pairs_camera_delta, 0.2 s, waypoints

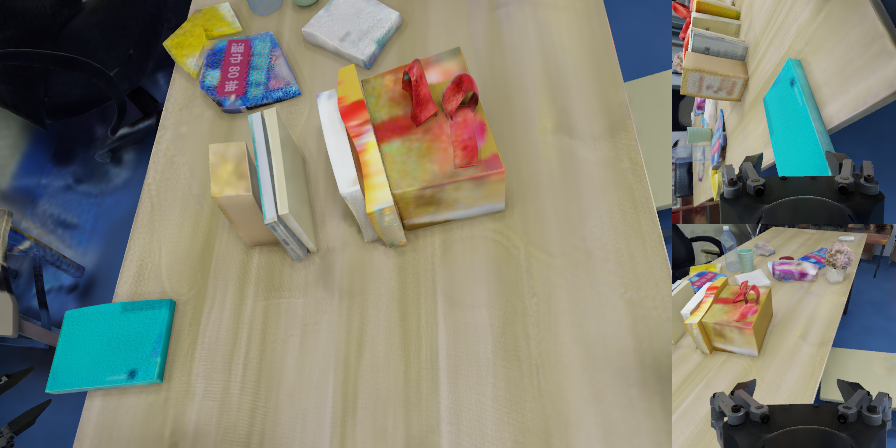R 356 44 398, -10 -38 92, 92 -39 -6, 90. L -428 235 760, 62 -45 64, 2 83 56, 70. Camera 710, -26 -46 -85

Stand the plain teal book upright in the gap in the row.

L: position x=-5 y=+13 z=+12 rotation rx=+3.6 ry=+0.7 rz=-0.3 grip=-1
